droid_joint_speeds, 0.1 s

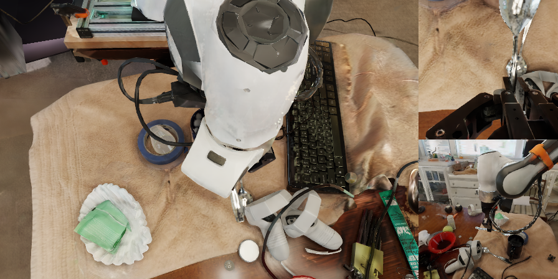R joints 8 24 10 -109 -6 131 7, 596 185 144, -1 0 -100, -21 98 0, 11. Camera 777 145 641, -45 0 -89, 0 100 1

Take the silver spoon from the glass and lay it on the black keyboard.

[0.19, -0.03, 0.04, -0.07, -0.05, 0.04, 0.42, 1.00]
